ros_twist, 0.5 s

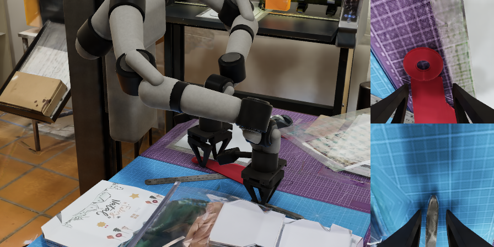R 510 -350 12, 0 0 -100, 20 98 0, 28. L 339 -212 14, 0 -1 -100, 39 92 -1, 50. Base. Camera 749 -1468 738, -32 85 -43, 94 35 0

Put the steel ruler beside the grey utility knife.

right_twist: {linear: {x: -0.018, y: 0.009, z: 0.132}, angular: {x: -0.01, y: 0.00, z: 0.08}}
right_gripper: {position: 0.033}
left_twist: {linear: {x: -0.040, y: 0.079, z: 0.076}, angular: {x: -0.02, y: 0.00, z: -0.03}}
left_gripper: {position: 0.008}
cmd_vel: {linear: {x: 0.000, y: 0.000}, angular: {z: 0.000}}
